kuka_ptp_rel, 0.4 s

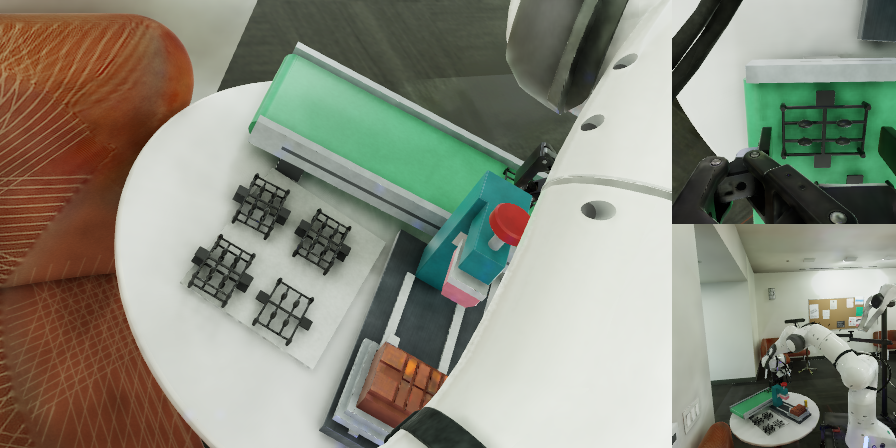R joints -33 53 -22 -82 23 132 -28, 468 -548 63, 0 0 -100, 57 82 0, 78. Camera 0 197 702, 52 -50 -69, -30 -86 40

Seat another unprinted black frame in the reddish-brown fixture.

PTP_REL {A1 7.87, A2 -8.52, A3 -5.04, A4 -6.97, A5 -0.21, A6 -2.67, A7 18.44}
GRIP(87.8)
